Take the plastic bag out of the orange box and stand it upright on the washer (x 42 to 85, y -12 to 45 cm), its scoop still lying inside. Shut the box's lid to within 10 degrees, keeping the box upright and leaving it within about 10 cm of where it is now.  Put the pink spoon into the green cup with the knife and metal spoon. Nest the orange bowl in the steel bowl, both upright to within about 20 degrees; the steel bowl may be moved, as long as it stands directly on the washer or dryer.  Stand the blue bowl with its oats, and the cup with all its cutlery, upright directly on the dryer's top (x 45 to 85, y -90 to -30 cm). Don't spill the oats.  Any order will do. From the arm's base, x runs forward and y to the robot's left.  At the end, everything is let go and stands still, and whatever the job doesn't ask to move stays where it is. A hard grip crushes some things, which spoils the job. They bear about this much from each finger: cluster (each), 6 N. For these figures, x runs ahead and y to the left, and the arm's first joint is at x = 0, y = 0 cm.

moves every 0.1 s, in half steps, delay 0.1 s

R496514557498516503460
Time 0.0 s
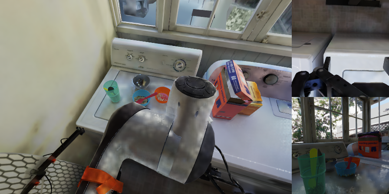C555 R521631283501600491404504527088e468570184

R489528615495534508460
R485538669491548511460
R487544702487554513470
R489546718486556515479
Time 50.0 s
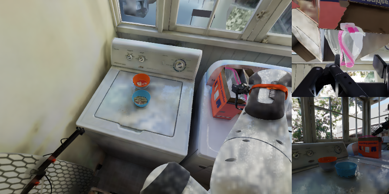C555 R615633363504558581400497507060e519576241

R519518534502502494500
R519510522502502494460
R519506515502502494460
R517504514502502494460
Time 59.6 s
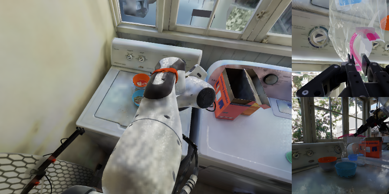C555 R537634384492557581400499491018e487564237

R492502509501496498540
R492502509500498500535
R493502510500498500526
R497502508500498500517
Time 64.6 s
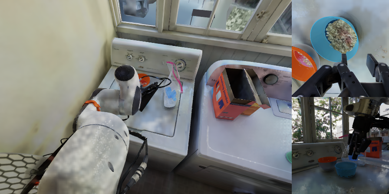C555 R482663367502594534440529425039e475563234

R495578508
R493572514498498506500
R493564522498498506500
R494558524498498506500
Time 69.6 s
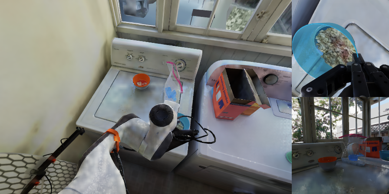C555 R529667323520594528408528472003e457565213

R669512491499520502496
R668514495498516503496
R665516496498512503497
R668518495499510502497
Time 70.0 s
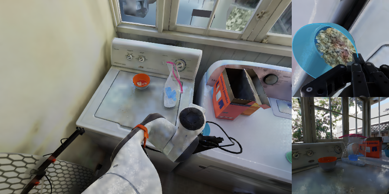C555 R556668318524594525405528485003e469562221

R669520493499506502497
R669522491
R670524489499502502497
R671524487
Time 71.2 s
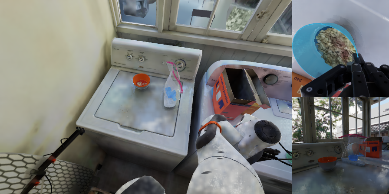C555 R606680311523594525404526491003e505568234

R512532503
R509520504
R508514503
R508514503
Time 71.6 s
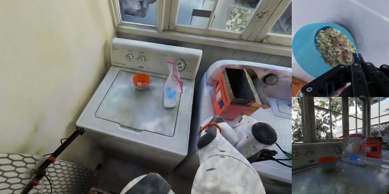C555 R607682311523594525404526491003e507569235

R508514503497498498533
R508514503497498498533
R506512502497498498531
R505510503498500499522
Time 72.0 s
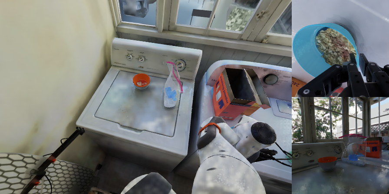C555 R607683311524594524404527489023e508569235

R503504502498502499513
hold
hold
hold
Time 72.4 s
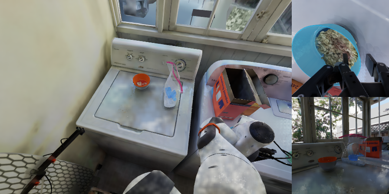C555 R608684312524594523404527489036e509569236

hold
hold
hold
hold
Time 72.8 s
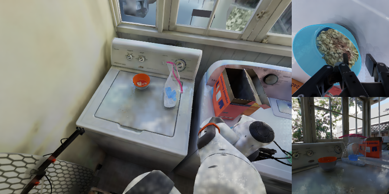C555 R608684312524594523404527490036e508569236

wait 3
R493468496
R491438492
R494410491503500502464
R495392492508502505464
R540402519531510515466
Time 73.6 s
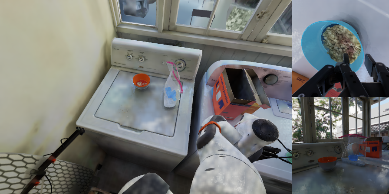C555 R609677312526594524405529491028e506568235

R585422546552516522476
R625442568568520528486
R654462579576520530500
R667472592580520531500
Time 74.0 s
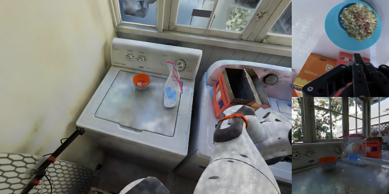C555 R618662316522587544403521508000e507569233

R671472604583520530500
R626482585561512521500
R581488563540504512500
R539490542523498505500
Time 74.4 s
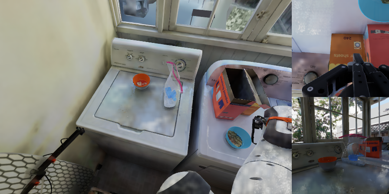C555 R639659326519571568403503524000e523577236

R515486531515494503500
R505484522512494500500
R502486516511494502500
R503494509507496500500
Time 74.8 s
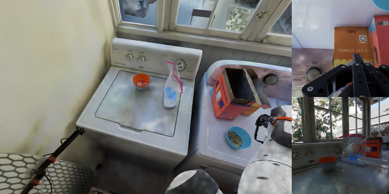C555 R642658330518567572403500524000e528581236

R503502502
R503506499
R500506500
hold
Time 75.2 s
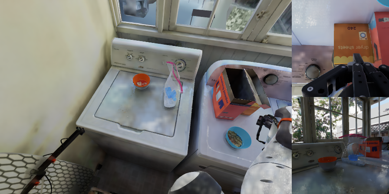C555 R643658330517566573403500523000e529581236

hold
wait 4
R505500522508500498500
R509500544517502497500
R521502564520502494500
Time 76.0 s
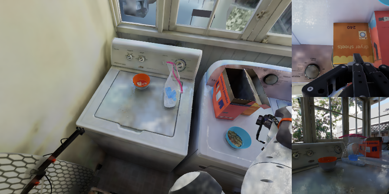C555 R642658332517564575403499522000e529582236

R533506570520502494500
R545498558518504495500
R554484545515504495500
R557466526509504494500
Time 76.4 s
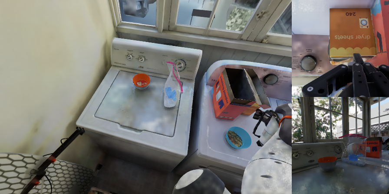C555 R644657341517556581402498521000e533585238

R557452511505504496500
R544442505
R535440501
R525440498
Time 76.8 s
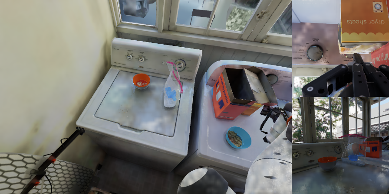C555 R651648343520551583403500523000e535588239

R520442499
R510442499
R503442499493502503500
R490440501493502503500
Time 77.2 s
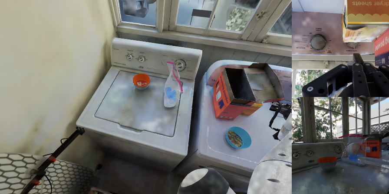C555 R654638343519550584403500522000e535588238

R478438500493502503500
R466436501493502503500
R457436500492502502500
R445442500491502503500
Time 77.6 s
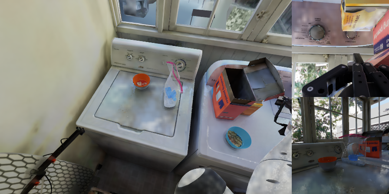C555 R652627344519549585403500522000e533585238

R435448498491502503500
R420462495490502505500
R406474494490502505500
R392494494490504505500
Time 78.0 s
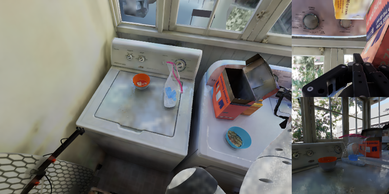C555 R646618347519549585402501521000e528581238

R385508494491504503500
R385530494492506505500
R390546493492508502500
R404564490493508500500
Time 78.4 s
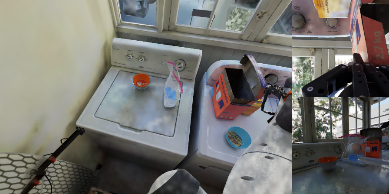C555 R632617350516551585402499520000e519575237

R419576485494508498500
R438576481494506498500
R454572479494506498500
R465564480495506497500
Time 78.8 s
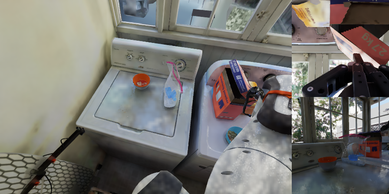C555 R621626351516551584402498520000e512571236

R472558484495506497500
R478540486495506497500
R483524486495506497500
R488512485495506497500
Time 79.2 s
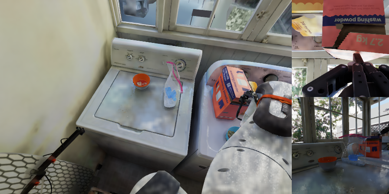C555 R618633350516552584402498521000e512571236

R490506486495506497500
R490504486495506497500
R490506486495506497500
R489504488497504498500
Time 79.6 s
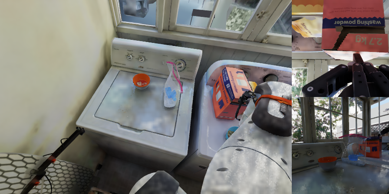C555 R618634350518552583402499522000e511570236

R491504492
R495502492
R501502496
R504500498
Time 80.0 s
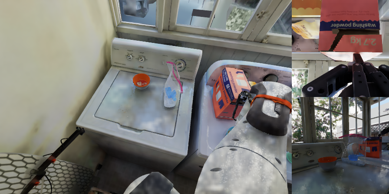C555 R616634349519553583403499523000e509570236

R504500501
R506500502
R503500502
R502500504
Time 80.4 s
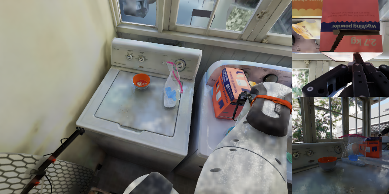C555 R617634348520553582403500523000e509569236

R501500506
R501500506
R502500504
R502500504
R503500502
R503500502
R502472494
R498444484499500502500
R485422461488504504540
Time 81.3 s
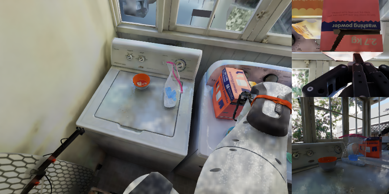C555 R617633348520553583403500523000e507569235

R468408439477506506540
R449408417467510510540
R436412404461514513540
R444446421469512511540
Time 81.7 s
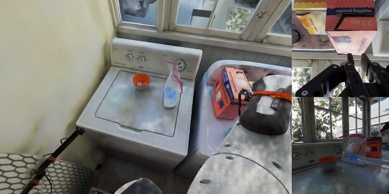C555 R615621341520561577403501525025e502566233

R458478444480510509540
R471506467488506507540
R484524477490504505540
R489526483491504503532
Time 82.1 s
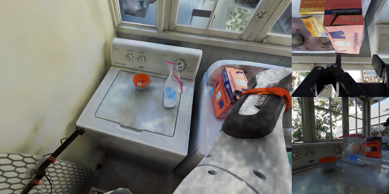C555 R610614335521567571404500528066e494564229

R490518486492504505523
R492508490496504502514
R493500493497502501505
R493496496
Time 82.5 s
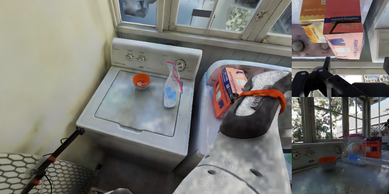C555 R610617333521569569404499530088e494564229

R495496497
R497496498
hold
hold
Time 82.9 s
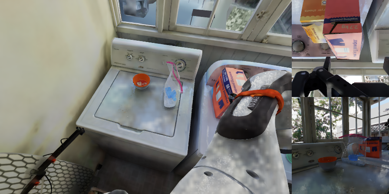C555 R609616333521570569405500530088e493564229

hold
hold
hold
hold
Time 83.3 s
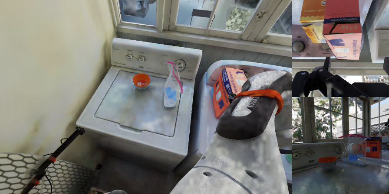C555 R609616333521570569405500530088e493564229

hold
hold
hold
hold
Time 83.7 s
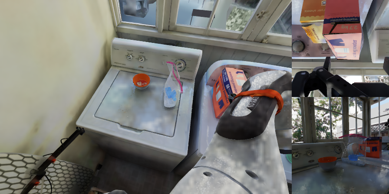C555 R609616333521570569405500530088e493564229

hold
hold
hold
hold
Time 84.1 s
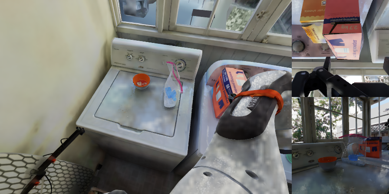C555 R609616333521570569405500530088e493564229

done
